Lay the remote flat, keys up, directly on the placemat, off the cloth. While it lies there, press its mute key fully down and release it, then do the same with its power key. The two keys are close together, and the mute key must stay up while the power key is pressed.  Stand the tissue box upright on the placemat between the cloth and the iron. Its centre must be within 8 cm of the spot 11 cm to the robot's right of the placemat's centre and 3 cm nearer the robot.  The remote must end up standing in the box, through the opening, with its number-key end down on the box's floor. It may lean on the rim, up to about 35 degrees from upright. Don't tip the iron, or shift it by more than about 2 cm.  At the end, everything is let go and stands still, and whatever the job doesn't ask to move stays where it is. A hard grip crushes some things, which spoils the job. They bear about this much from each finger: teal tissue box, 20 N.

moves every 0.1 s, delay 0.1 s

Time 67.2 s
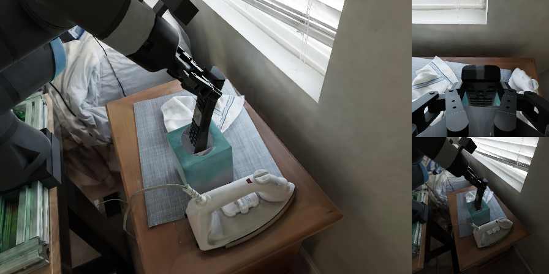C548 R492577348552582524540501409046

R497516499
R496516499
R497513499
R497513499
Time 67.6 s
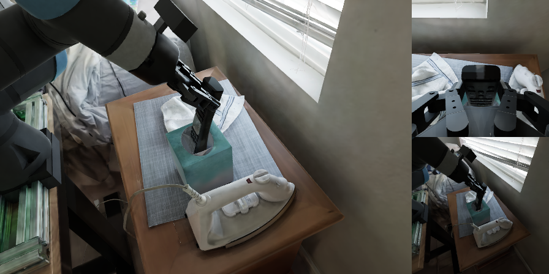C548 R491582347552582524540501409046

R497513499
R496516498
R497517498
R497517498
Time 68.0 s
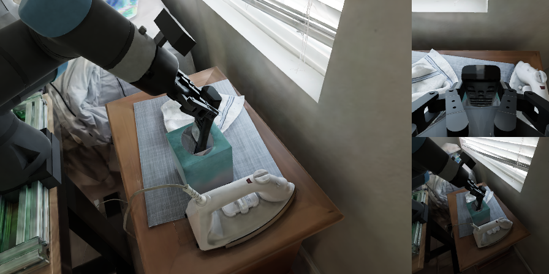C548 R490587347552582524540501409046

R497517499
R496516499
R496517499
R497512499
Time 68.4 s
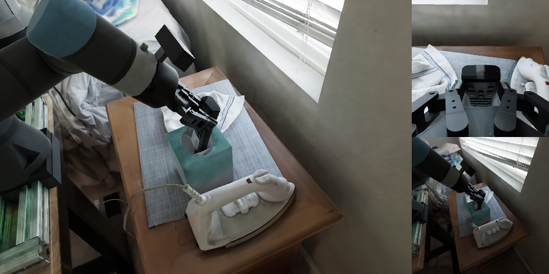C548 R489593346552582524540501409046

R498510499
R498509499
R498510499
R498508499
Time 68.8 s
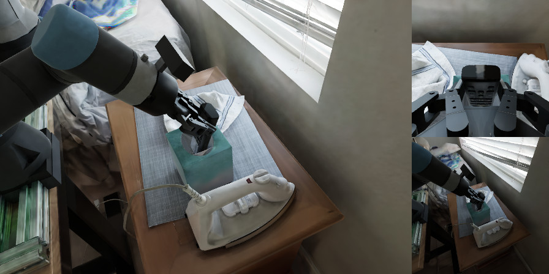C548 R488597346552582524540501409046

R499506500
R498506500
R499504500
R499502500
